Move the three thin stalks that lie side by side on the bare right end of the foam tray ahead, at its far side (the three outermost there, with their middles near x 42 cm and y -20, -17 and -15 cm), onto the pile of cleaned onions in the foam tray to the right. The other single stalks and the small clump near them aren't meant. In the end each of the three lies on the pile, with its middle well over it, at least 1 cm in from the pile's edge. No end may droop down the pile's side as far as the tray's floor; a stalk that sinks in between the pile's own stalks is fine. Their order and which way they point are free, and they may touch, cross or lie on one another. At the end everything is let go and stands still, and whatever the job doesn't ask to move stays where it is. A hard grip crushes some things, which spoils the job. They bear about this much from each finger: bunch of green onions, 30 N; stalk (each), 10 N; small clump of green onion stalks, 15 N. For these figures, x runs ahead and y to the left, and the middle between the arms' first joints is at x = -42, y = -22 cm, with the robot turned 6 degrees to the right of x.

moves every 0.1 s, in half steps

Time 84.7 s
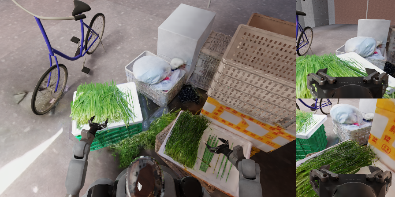C555 R602780353465560572591502542102e605737210 L408782403519529594598501479102e383789248

L511502513496498500500
L522506528494494500500
L544506549492492499500e483502573
L559510562488490499500e461478597
L570518579482488501500
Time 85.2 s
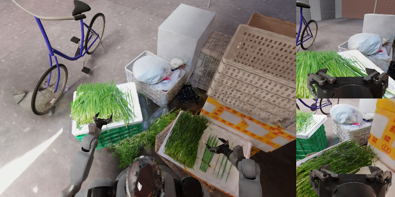C555 R602780353465560572591502542102e605737210 L415785414511538592599499489102e380788264

L581524590480486501500
L583528596480484501460e495462675
L581530596480484501460e525470675
L577536599478484502460
L575540599478484502474
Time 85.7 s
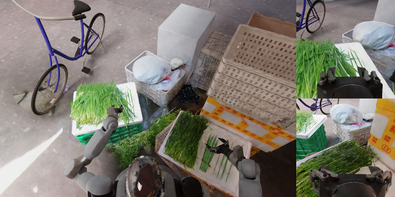C555 R602780353465560572591502542102e605737210 L435794437497555583600498505057e386783304

L569550595480482501486e592486634
L563556594480482501494
L557570588478482500500
L550578585476480500500
L531574568484486501500e565454571
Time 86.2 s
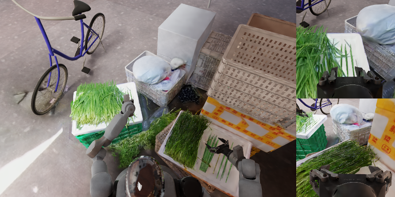C555 R602780353465560572591502542102e605737210 L452810459486570570598499521047e412779331

L520562553492492503500e530452548
L497546534496496504500
L505534520
L499516510
L500506504e494486506
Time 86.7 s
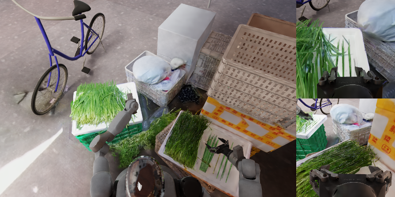C555 R602780353465560572591502542102e605737210 L453820465484571568597500523047e416774337

L500498502e492486507
L494496502
L496498500
hold
hold
L497504514
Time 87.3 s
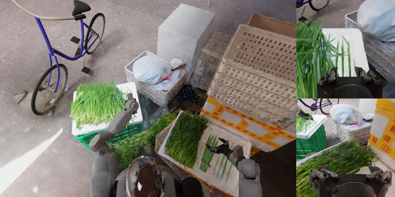C555 R602780353465560572591502542102e605737210 L453819466484571568597501523047e416771339

L496510526
L493522539
L491530547e526460530
L487538545e530458530
L481540544
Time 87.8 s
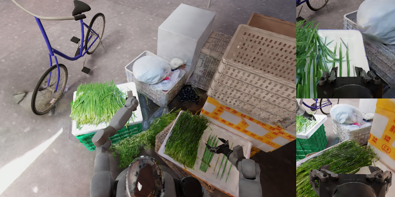C555 R602780353465560572591502542102e605737210 L453824476485571569597500522047e421766343

L488540527
L489534515
L492524507
L496518502
L500514500e504490506
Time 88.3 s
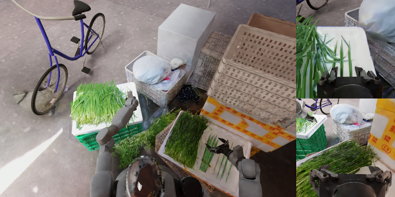C555 R602780353465560572591502542102e605737210 L451832480484571569597500523047e427764346

L502514498e502488506
L498512498500500502467
L496510496498498502467
L495512492498498500477
L497512492498500500493
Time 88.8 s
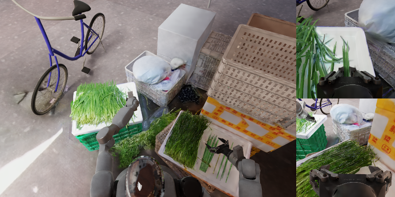C555 R602780353465560572591502542102e605737210 L452832480483570569597500523016e427763346

L498510494
L498508494e496488504
L498502494e492486505
L496496496
L500482498
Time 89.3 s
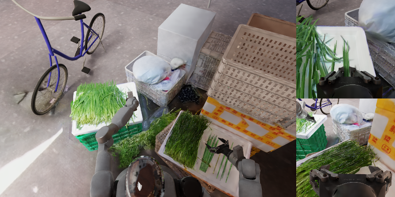C555 R602780353465560572591502542102e605737210 L451832479483571568597501523016e425761347

L502468500
L508446501
L514428503
L520430499
L524442494
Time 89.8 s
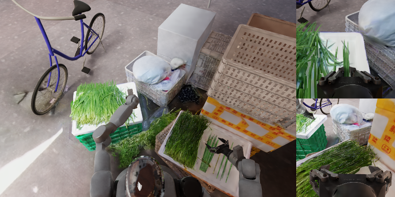C555 R602780353465560572591502542102e605737210 L452822478482572567597502524016e422758347

L518464497e488480505
L510480503e494482504
L498486506
L502488506
L502488506
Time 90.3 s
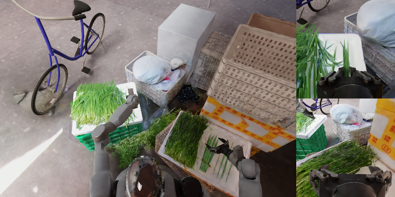C555 R602780353465560572591502542102e605737210 L453819477483571568597501523016e420756347

L502488506
L504492504
L502494502
L502496500
hold
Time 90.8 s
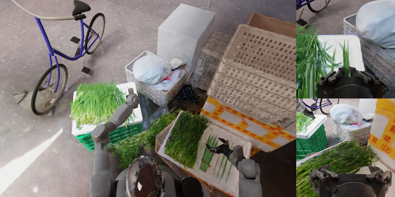C555 R602780353465560572591502542102e605737210 L454818477483571568597501523016e420756347

hold
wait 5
L511492489
L524484478
L551478458500510498500
L566476443500518498500
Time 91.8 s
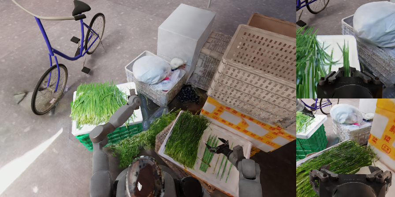C555 R602780353465560572591502542102e605737210 L459814472485570569598501521016e417756346

L581474426498524500500
L598472415498530500500e457492485
L606474410500532498500e459488487
L598476409502532500500
L599480406500532500500
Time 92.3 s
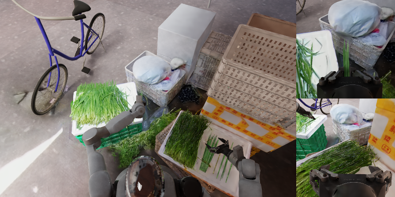C555 R602780353465560572591502542102e605737210 L481807451502570571600501496016e407755343

L599486404498530500500
L597490405498530500500
L597492403498532500500e494486502
L595496403500530500500e498482506
L595492407500530500500
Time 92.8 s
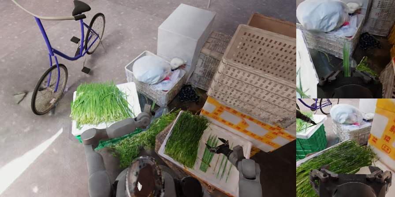C555 R602780353465560572591502542102e605737210 L505804427520571568596501471016e405754343

L597496405498530500500
L599494404500532500500
L599498402500532500500e523480516
L597502403500530500500e530474520
L597502405500530502500
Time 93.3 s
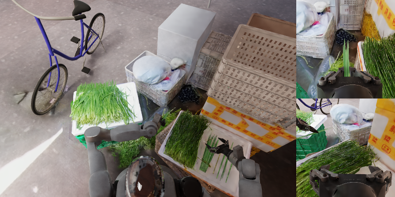C555 R602780353465560572591502542102e605737210 L529802404537570561585501447016e411751346

L597506403498530502500
L595508403498530500500
L593510405500530500500e548482521
L593520405500526500500e560482522
L591522405500522502500
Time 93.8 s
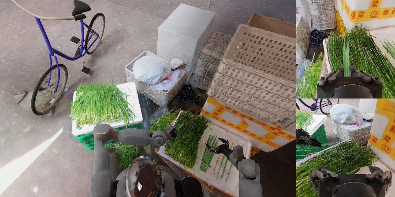C555 R602780353465560572591502542102e605737210 L553804380551570550570501428016e424749350

L578528416500512502500
L565530431
L544538451
L532536468
L513536487
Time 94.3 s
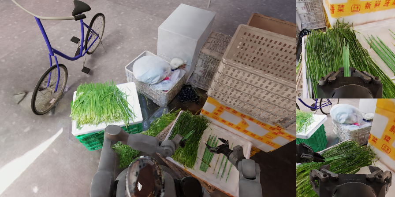C555 R602780353465560572591502542102e605737210 L566811368552570549567501426016e437754351

L506534494
L500528498
L500520496
L500512496498500500516
L500508498498500500516
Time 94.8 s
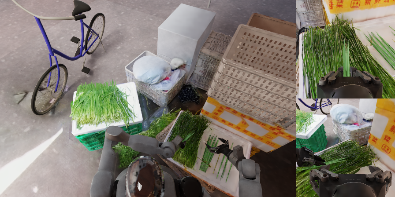C555 R602780353465560572591502542102e605737210 L566815367552570548567501426024e438756350

L500506498498500500512
L500504498
L500504498
L500504498
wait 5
L496488504
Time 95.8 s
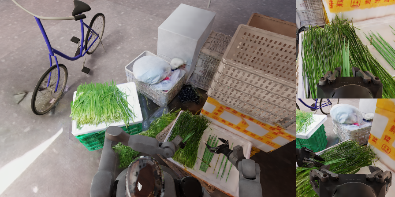C555 R602780353465560572591502542102e605737210 L566816367552571548567500426031e437756350

L490476507
L470458528
L451450542502496500500
L423450568502482500500
L409456575502476500500
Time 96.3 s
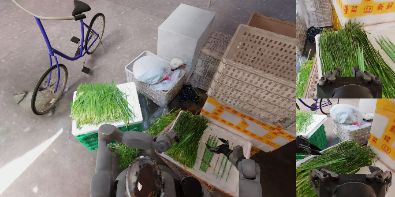C555 R602780353465560572591502542102e605737210 L553807377547572551573501432031e427751350

L400464586502472500495
L400472586502472498495
L398478586502472498500
L396484584502470500500
L396488586502470500500
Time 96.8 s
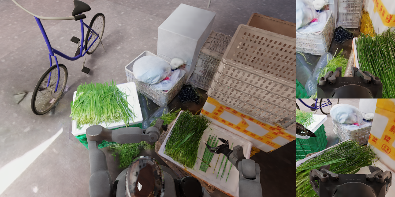C555 R602780353465560572591502542102e605737210 L527802399533571562588501453027e411748347

L396492588500470500500
L392496590500470500500
L392496590502470500500
L392502590502470500500
L392504588502470500500
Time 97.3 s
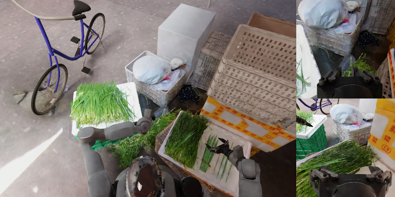C555 R602780353465560572591502542102e605737210 L500803421516571569597501477027e401747342

L392508588500470500500
L392512588500470500500
L392516588500470500500e493520490
L390522588500470500500e499524492
L390528584500468500500
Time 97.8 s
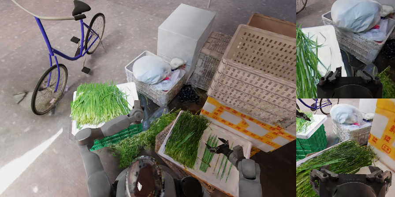C555 R602780353465560572591502542102e605737210 L473807443497571570600501503027e399749340

L390530584500468502500
L398538584500474500500
L398544584502478500500
L411546567500486502500e514522501
L433546549e510522499
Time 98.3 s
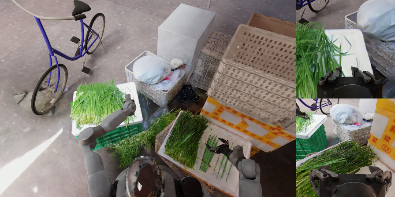C555 R602780353465560572591502542102e605737210 L449817462485571569598501520027e402752341

L460536531
L469526520
L489514509
L498506502
hold
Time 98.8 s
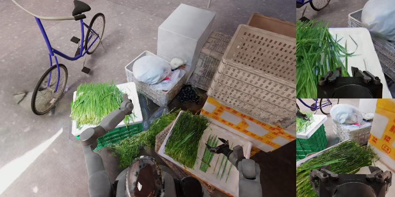C555 R602780353465560572591502542102e605737210 L444822466484571568598501521027e403754341

L504498502
hold
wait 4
L497506514
L494514529
L487526541
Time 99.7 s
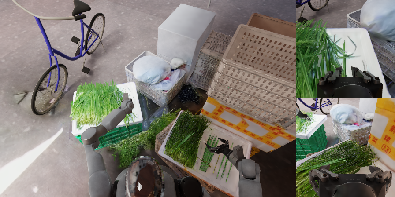C555 R602780353465560572591502542102e605737210 L445824470485571569598501520027e406754343

L481536547
L482536533
L483534519
L491528509
L494524500
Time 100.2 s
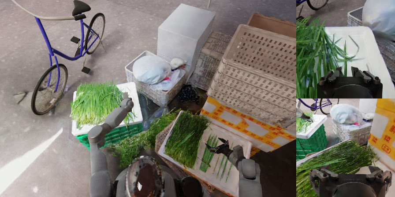C555 R602780353465560572591502542102e605737210 L443831476485571569598501520027e414756345

L496516498
L498514498
L500512498500500500481
L500510496500500500481
L498510494498500500488
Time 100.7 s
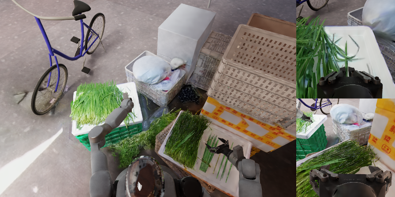C555 R602780353465560572591502542102e605737210 L443832477485570569598501520008e414756345

L498510494
L498508494
L498506494
L498502494
L498496496
L502482498
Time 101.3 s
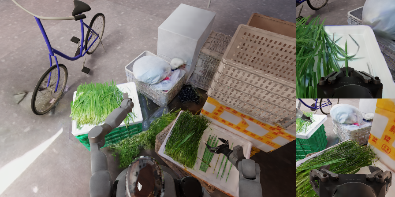C555 R602780353465560572591502542102e605737210 L443832476485571568598502520007e414756345

L506468500
L516444503
L522432502
L528436500
L530448496
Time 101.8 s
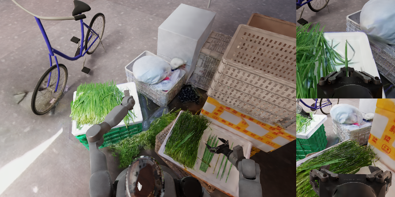C555 R602780353465560572591502542102e605737210 L447821475484572568598502521007e412752346

L520470497
L510484501
L500492502
L498494502
L500494502
L500492504
L500494502
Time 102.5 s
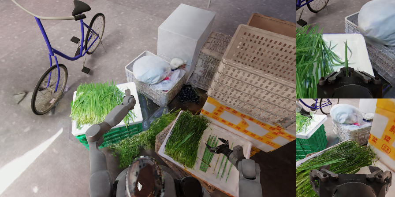C555 R602780353465560572591502542102e605737210 L448818475485571568598502520007e412752346

L500496502
hold
hold
L511490491
L525484480
L547474462502508498500
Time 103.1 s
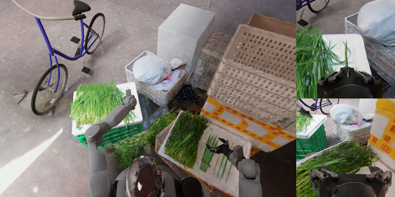C555 R602780353465560572591502542102e605737210 L451816472485571569598501520007e410751345

L560470449502516498500
L577470432500524500500
L594472421500528500500
L602474416500530500500
L598480413498528500500
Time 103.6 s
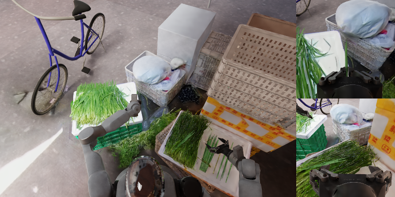C555 R602780353465560572591502542102e605737210 L471808454499571571600501500007e402750342

L596484413498528500500
L596486413500528500500
L594490413500528500500
L596492411500528500500
L594494411500528502500e504486506
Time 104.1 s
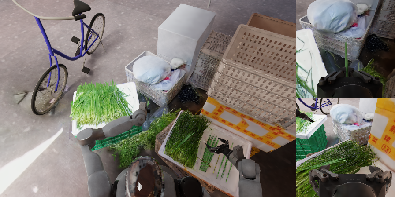C555 R602780353465560572591502542102e605737210 L495804433516571569597501477007e401750341

L596496411498530502500e509484509
L598494413500530500500
L598494413500528500500
L598500411500528500500
L598502409500528500500
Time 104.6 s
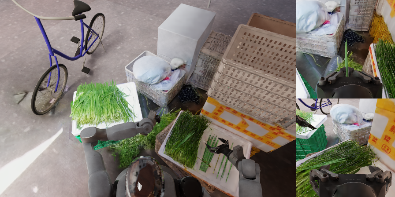C555 R602780353465560572591502542102e605737210 L517802414531571564590500456007e404749344

L594504409500528502500e534484520
L594506411500528502500e540480523
L592506413500528500500
L592510413500528500500
L592516413500524502500
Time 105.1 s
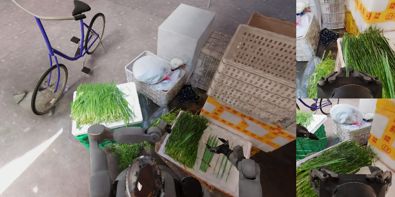C555 R602780353465560572591502542102e605737210 L542803390546571554575501434007e416748348

L592524411500520502500
L581528424500510500500e571512515
L566532437e569516509
L543536457
L528536470
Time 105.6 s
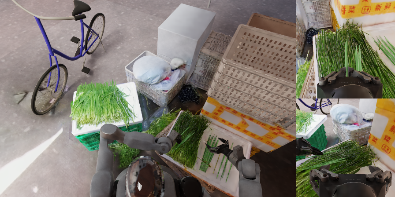C555 R602780353465560572591502542102e605737210 L559810374549570551571501430007e431752351

L511534489
L504532494
L500526498
L500520498
L500510500500500500516e500516494
